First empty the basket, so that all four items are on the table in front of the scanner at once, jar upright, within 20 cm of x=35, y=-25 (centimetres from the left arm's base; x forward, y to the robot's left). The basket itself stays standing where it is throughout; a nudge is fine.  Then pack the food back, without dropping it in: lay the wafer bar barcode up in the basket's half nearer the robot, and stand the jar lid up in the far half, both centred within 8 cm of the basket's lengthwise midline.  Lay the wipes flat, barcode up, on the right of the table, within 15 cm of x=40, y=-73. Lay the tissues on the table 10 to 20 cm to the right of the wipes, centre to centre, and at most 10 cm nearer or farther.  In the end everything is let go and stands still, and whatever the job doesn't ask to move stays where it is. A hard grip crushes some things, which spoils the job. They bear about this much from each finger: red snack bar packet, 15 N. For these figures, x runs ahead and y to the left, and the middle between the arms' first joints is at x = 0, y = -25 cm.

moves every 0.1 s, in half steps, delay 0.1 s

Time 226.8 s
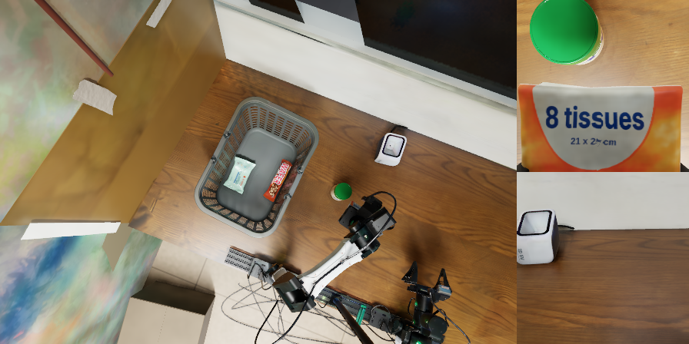C583 R650801206526509596596504474097 L586797249513594533583508444049

L541546472509490501490
L539544473509490501490
L539544475509492501490
L538546478509492501490
L538548476511492500490
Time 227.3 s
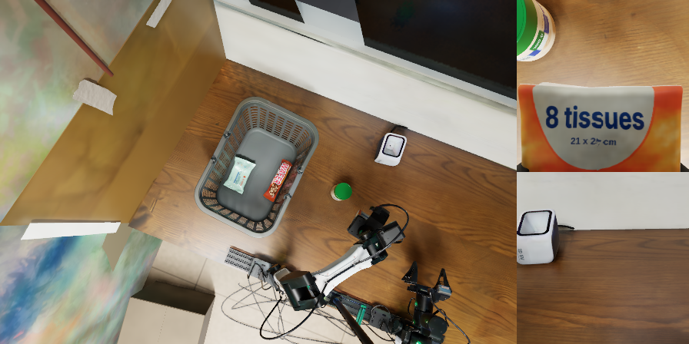C583 R650801206526509596596504474097 L596809241514593533583507444049

L538548476511492500490
L536550477511492500490
L535550479510492498490
L531552481512492497490
L530554479512494497490
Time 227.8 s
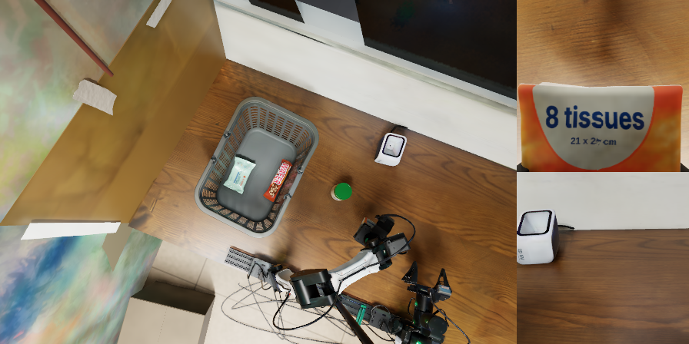C583 R650801206526509596596504474097 L605822235516593534583506445049

L525558483511494500490
L522558485511494500490
L513538495511494500490
L506532500511494500490
L506528504511494500490
